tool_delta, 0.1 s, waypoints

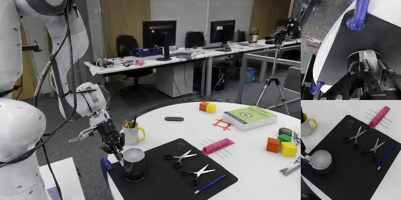R -142 554 734, 45 83 -32, 59 -1 80, 18. Camera 615, -1 37 93, 100 3 0

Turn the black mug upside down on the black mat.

R501509511500495498483
